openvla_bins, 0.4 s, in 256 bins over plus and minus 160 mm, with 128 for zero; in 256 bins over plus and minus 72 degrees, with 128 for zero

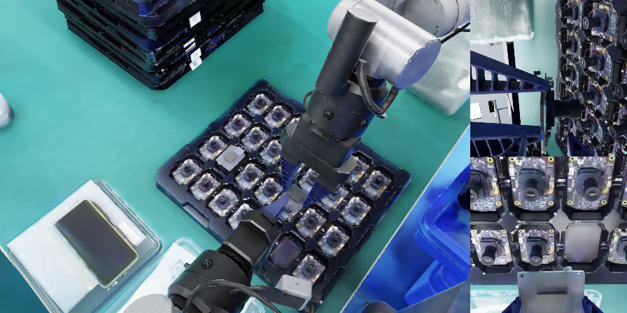R 103 64 639, -20 69 70, 75 57 -34, 39. L 77 83 623, 61 -46 64, -20 69 69, 28. Camera 701, 0 -51 -86

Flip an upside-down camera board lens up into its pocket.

128 128 128 128 128 128 0 130 127 129 128 128 128 0
